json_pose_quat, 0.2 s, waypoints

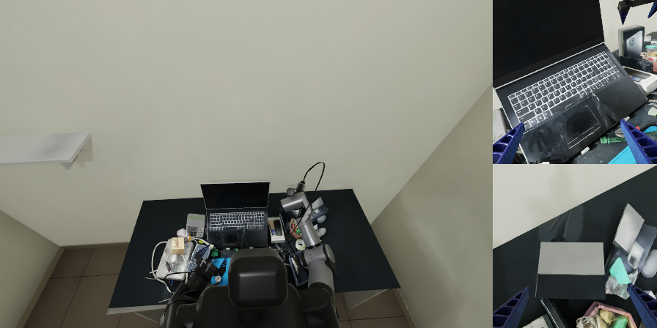R 609 -330 204, 58 -30 -76, -47 -88 -1, 103. L 332 146 210, 87 -48 -13, -50 -84 -21, 103. Camera -97 1 1313, 68 -2 -73, -5 -100 -2
{"right": {"position": [0.609, -0.330, 0.204], "rotation": [0.080, 0.910, -0.228, 0.337], "gripper": 0.103}, "left": {"position": [0.332, 0.146, 0.210], "rotation": [0.098, 0.702, -0.264, 0.654], "gripper": 0.103}}

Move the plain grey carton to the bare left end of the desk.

{"right": {"position": [0.616, -0.329, 0.204], "rotation": [0.085, 0.909, -0.239, 0.332]}, "left": {"position": [0.332, 0.139, 0.209], "rotation": [0.101, 0.695, -0.268, 0.660]}}
